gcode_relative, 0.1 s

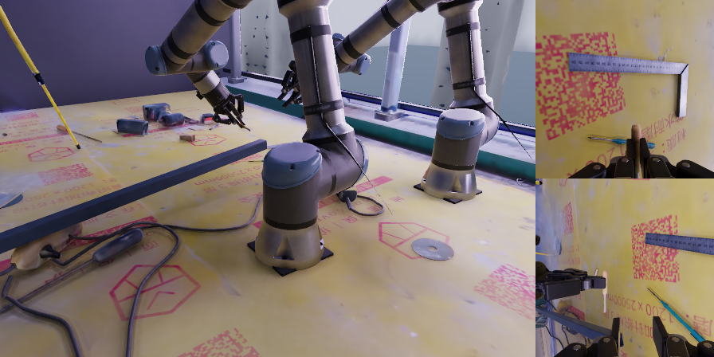R 547 -80 195, 1 78 -62, -1 -62 -78, 34. L 556 92 134, -6 -60 -80, -8 -79 60, 9. Camera -581 729 477, 77 -51 -39, -55 -84 0

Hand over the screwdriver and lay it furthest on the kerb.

T1 G91 G1 X0.0 Y0.0 Z0.0 A0.0 B0.0 C0.0 S34.5
T2 G91 G1 X5.3 Y-17.0 Z4.2 A-2.1 B0.2 C0.8 S0.0
